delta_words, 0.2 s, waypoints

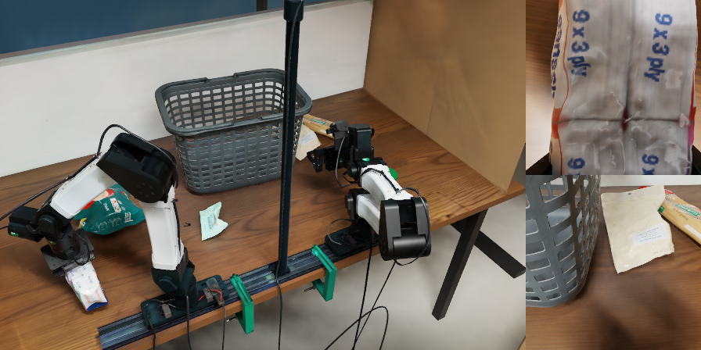R 191 794 1138, -38 36 85, 92 0 40, 110. L -463 882 774, -15 93 33, 82 -7 56, 58. Camera 949, 0 61 79, 100 0 0

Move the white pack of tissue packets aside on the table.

R right 20 up 10 away 40 tipnear 5 ccw 9 tipright 6 L left 20 up 60 tipaway 1 tipleft 4 close 40
